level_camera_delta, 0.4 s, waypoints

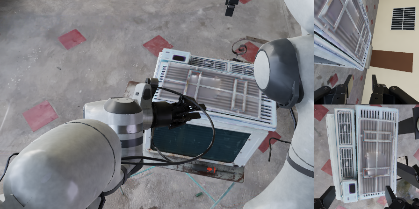R 226 529 708, -8 97 -25, -20 -26 -94, 88. L 131 693 433, 91 32 27, 29 -95 13, 38. Camera 1152, 0 83 55, 100 0 0

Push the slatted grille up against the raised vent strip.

L500502497500501500550
